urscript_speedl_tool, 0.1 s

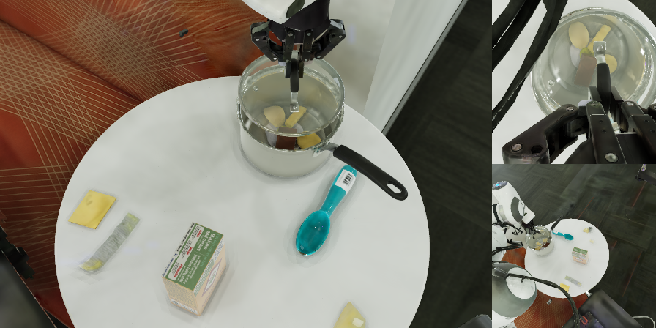R 72 681 576, -1 100 0, 100 1 6, 15. Camera 875, 0 86 51, 100 0 0

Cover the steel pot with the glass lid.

speedl(in_tool([-0.001, 0.001, 0.016, 0.00, 0.00, 0.00]), a=5)
rq_move(255)
